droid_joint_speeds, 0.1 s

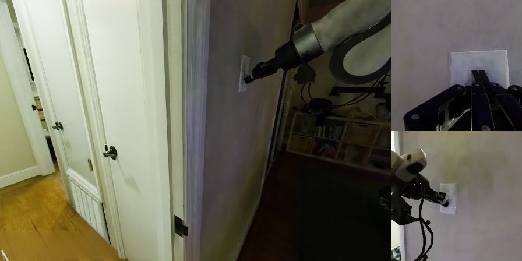R joints -4 7 -5 -138 -16 205 13, 679 -54 315, 86 -3 -51, 4 100 0, 0. Camera 408 535 317, 64 -71 -31, -74 -67 2

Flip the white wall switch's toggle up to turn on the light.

[0.00, 0.01, 0.00, 0.01, -0.02, 0.00, 0.01, 1.00]
